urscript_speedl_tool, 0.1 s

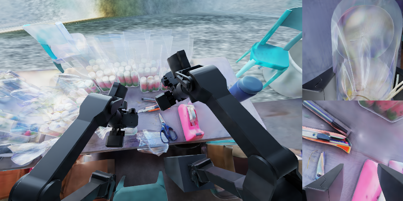R 107 449 246, -3 94 34, 88 -14 45, 34. L -134 523 129, 0 100 1, -1 1 -100, 38. Camera 635, 0 89 45, 100 0 0

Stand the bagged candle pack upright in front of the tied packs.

speedl(in_tool([0.023, -0.031, 0.039, -0.04, 0.04, -0.27]), a=5) # right
rq_move(152) # right
speedl(in_tool([-0.034, 0.046, -0.001, 0.00, -0.07, -0.05]), a=5) # left
rq_move(173) # left
